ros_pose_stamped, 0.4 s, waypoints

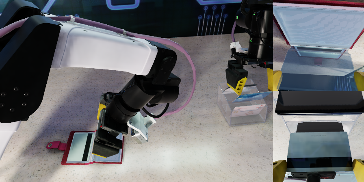R 289 -319 110, -31 -1 -95, 4 -100 -1, 84. L 229 80 63, 7 60 -80, -100 6 -5, 92. Camera -125 -4 495, 75 -3 -66, -7 -100 -4
right_pose: {position: {x: 0.2893, y: -0.3191, z: 0.1105}, orientation: {x: -0.988, y: -0.022, z: 0.156, w: 0.000}}
right_gripper: {position: 0.0843}
left_pose: {position: {x: 0.2294, y: 0.0798, z: 0.0628}, orientation: {x: -0.655, y: 0.685, z: 0.202, w: 0.247}}
left_gripper: {position: 0.0919}

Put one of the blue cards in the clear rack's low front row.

right_pose: {position: {x: 0.2944, y: -0.3189, z: 0.1068}, orientation: {x: -0.988, y: -0.022, z: 0.150, w: -0.001}}
right_gripper: {position: 0.0810}
left_pose: {position: {x: 0.2294, y: 0.0799, z: 0.0628}, orientation: {x: -0.655, y: 0.685, z: 0.202, w: 0.247}}
left_gripper: {position: 0.0887}
